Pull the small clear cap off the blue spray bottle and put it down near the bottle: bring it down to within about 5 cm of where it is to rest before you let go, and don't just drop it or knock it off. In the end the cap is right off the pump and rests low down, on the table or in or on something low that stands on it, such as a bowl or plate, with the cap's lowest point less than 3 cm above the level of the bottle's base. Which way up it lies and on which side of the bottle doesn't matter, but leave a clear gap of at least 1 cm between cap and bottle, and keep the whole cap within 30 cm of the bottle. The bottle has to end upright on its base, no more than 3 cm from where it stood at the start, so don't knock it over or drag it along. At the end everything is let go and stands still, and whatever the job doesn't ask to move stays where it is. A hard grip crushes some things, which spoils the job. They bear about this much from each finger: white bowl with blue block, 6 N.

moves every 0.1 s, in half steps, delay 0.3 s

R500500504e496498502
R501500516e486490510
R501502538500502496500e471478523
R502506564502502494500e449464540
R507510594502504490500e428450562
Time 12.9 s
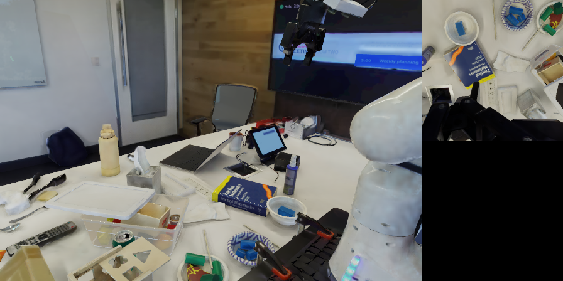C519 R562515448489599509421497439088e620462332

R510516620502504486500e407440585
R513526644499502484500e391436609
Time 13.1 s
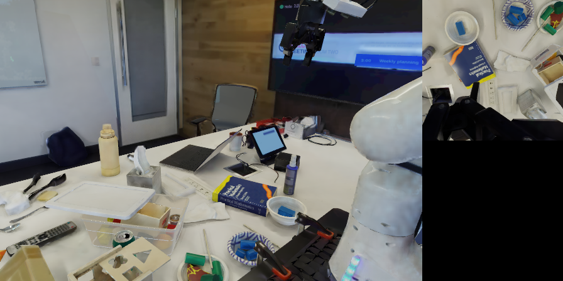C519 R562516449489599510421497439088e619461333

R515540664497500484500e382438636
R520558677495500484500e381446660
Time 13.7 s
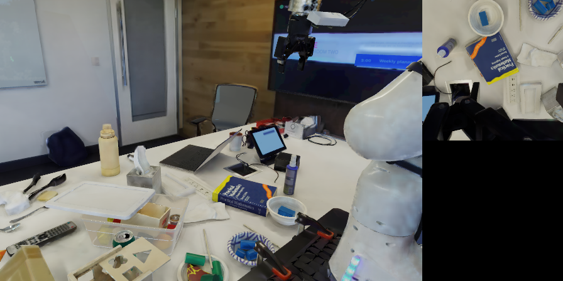C519 R566523475498599512419505442088e602451351

R558660688490496494500e445544724
R566674676490496498500e465564717
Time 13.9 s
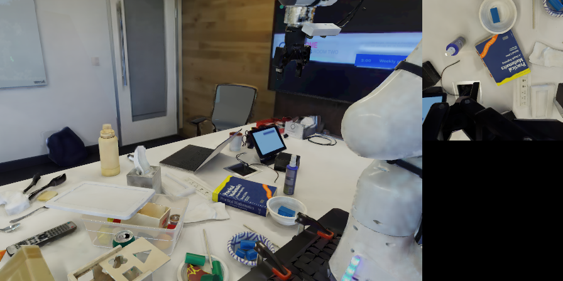C519 R568528485501599511419507442088e597449360

R571686662490496500500e485582709
R573692644490496504500e502596694
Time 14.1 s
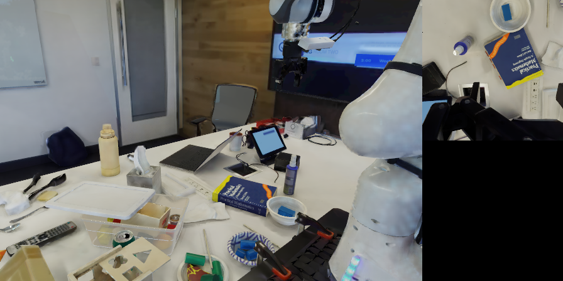C519 R573541500504600509419509441088e590450378

R572690626492496506500e518606676
R567684608494496508500e527610655
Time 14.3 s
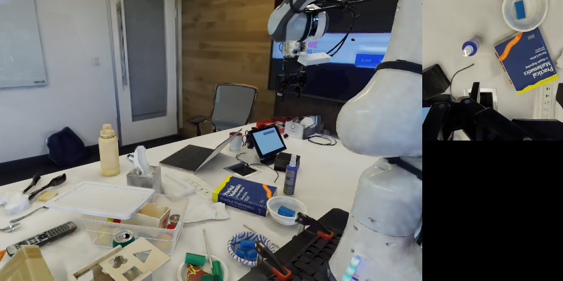C519 R579555511506600506420509441088e587453392

R563670590496498510500e534610631
R554652574496498510500e535604609
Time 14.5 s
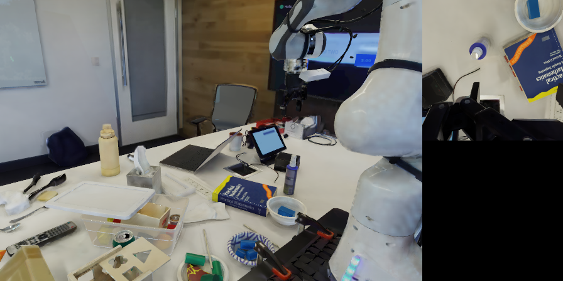C519 R584566518507600504420508440088e587458403

R544628561498498510500e535592587
R532598551500498510500e530576565
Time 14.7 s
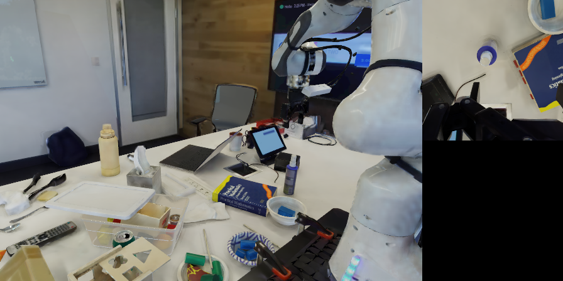C519 R592584526506600501420505440088e589467416

R517562541502500508500e521554543
R505530534502500506500e513534526
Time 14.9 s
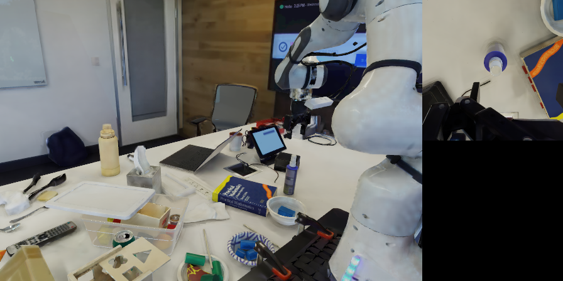C519 R597596529504600499420503440088e591473424

R497508528502498506500
R493498522504498506500
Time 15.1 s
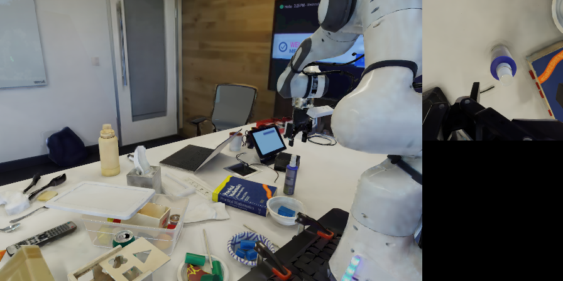C519 R599603531503600498420502440088e593478428

R495496518502498506500
R496498514
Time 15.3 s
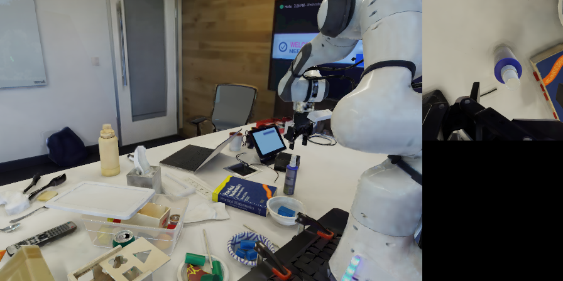C519 R601607532503600498420501440088e594481430

R498498514
R500500510
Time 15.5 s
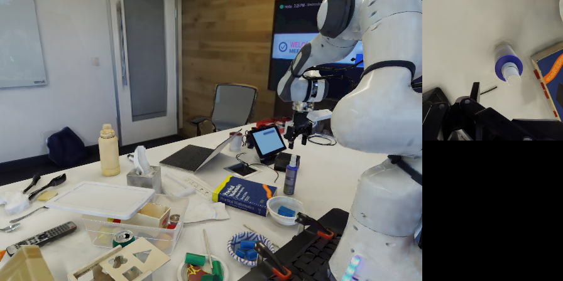C519 R600607533502600499420501440088e594481430

R500502506
R498504502
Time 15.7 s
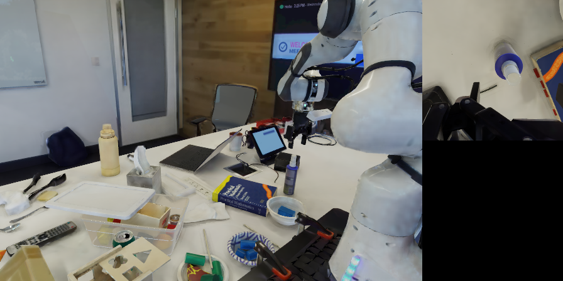C519 R600606534501600499420501440088e594481430

R498502500
hold
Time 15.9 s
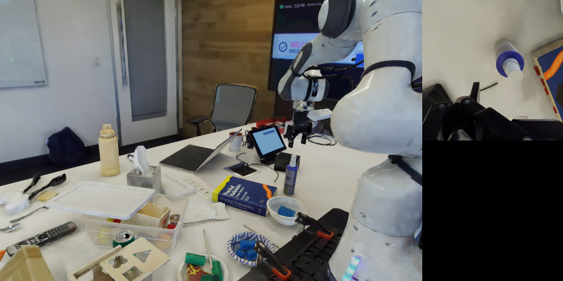C519 R600606535500600500420500439088e595481430

hold
hold
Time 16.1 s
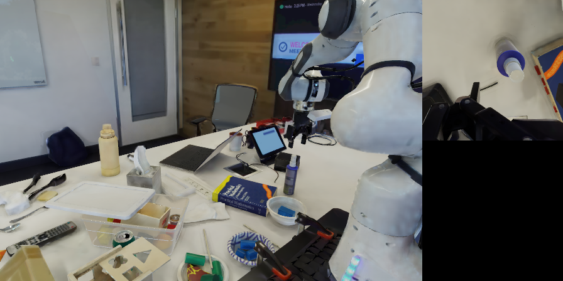C519 R600606535500600500420500439088e595482431

hold
hold
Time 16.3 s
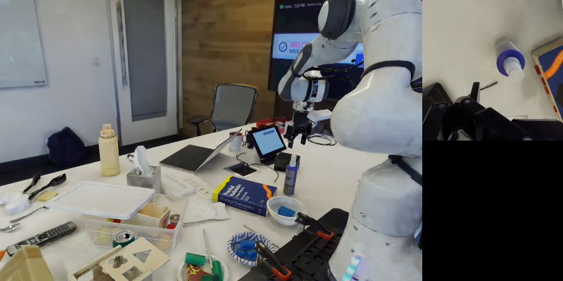C519 R600607535500600500421500439088e595482431

hold
R496524498
R494550498
R494568498
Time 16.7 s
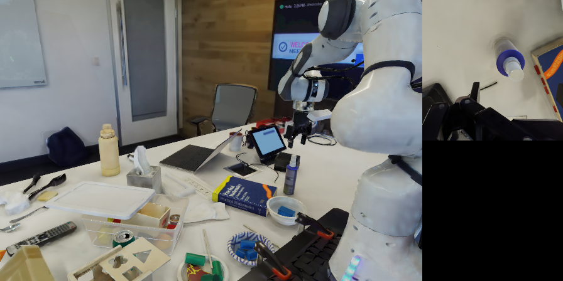C519 R600607535500600500421500439088e595482431

R494578504
R496566512
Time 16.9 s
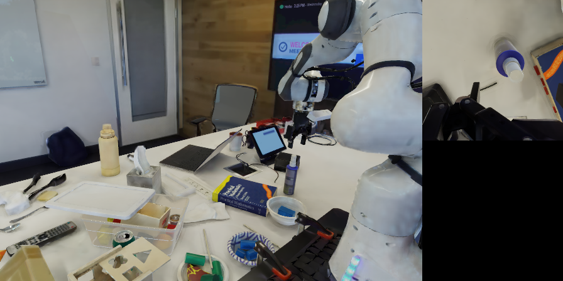C519 R600607535500600499421499439088e595482431

R499552516506500498500
R499532518508500498500
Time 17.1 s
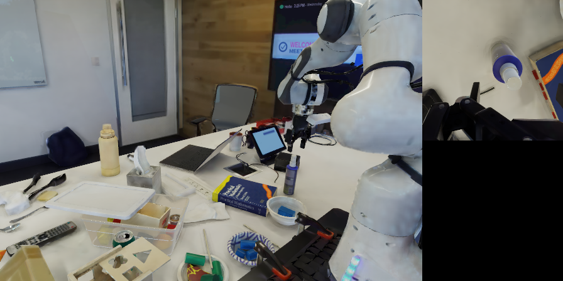C519 R599612533499600497421498439088e595484433

R499518516508500498500
R499508516506500498460
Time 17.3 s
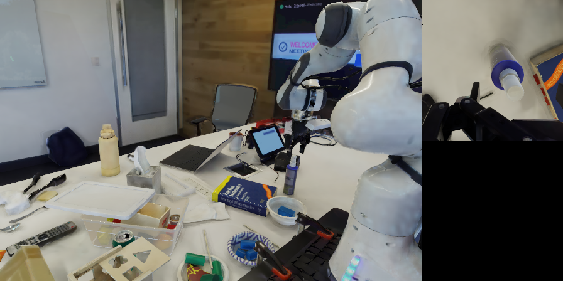C519 R599617533499600496421497439088e595487434

R498504514506500498460
R498504512506500498460
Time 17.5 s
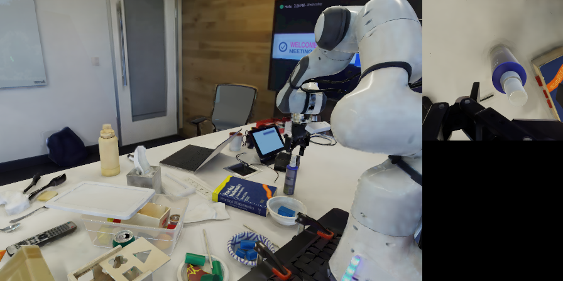C519 R599620533499600497421497439088e595489435

R498504510506500498460
R498506510506500498460
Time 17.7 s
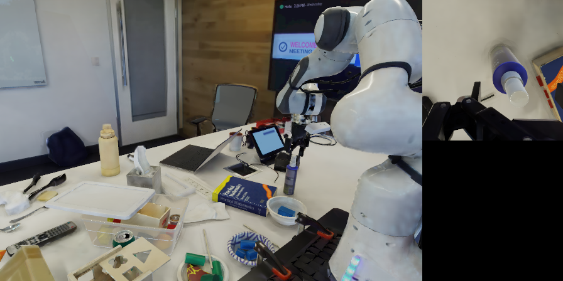C519 R599620533499600497421498439081e595489435

R498506508504500498460
R498504504502500498460
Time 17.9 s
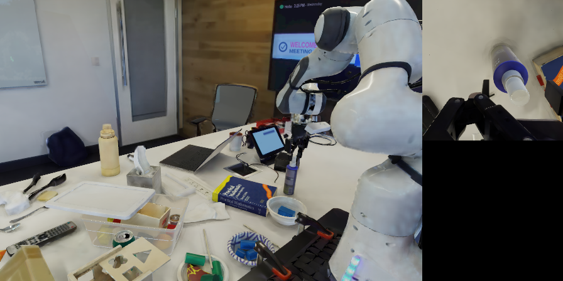C519 R599620534499600497421498439062e595489435

R500502502502502498461
R504500502502502498470
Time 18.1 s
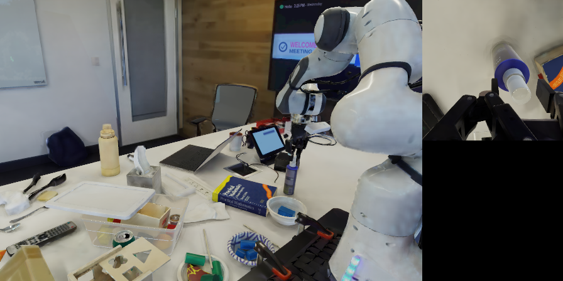C519 R599620534499600499421499439044e595489436

R506500500500502498478
R504500498500502498478
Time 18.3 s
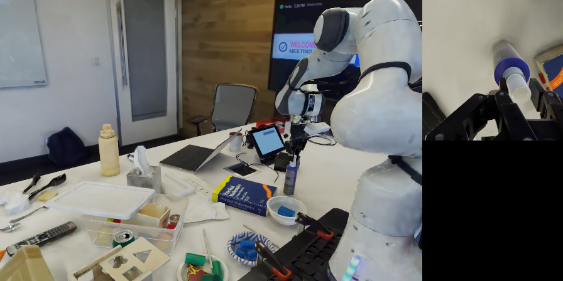C519 R599621535499600499421499439031e595489436

R502500498500502498478
hold
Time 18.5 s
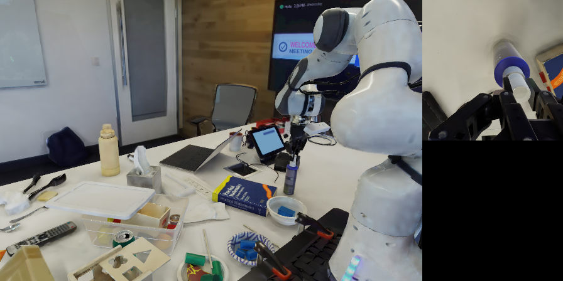C519 R599621535500600500421499439022e595490436

hold
hold
